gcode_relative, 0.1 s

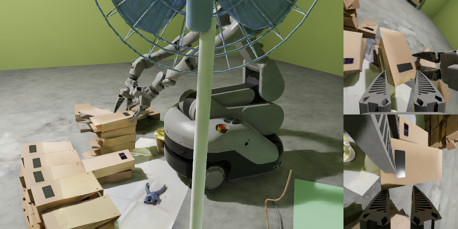R 510 -454 264, 40 5 -91, 91 11 41, 82. L 466 -342 294, 49 -49 -73, -16 -87 47, 101. Camera 862 1410 936, -33 -88 -34, -93 36 0

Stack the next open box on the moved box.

T1 G91 G1 X-0.1 Y1.2 Z-0.4 A0.0 B0.0 C0.0 S81.9
T2 G91 G1 X0.7 Y-2.8 Z1.5 A0.0 B0.0 C0.0 S100.1
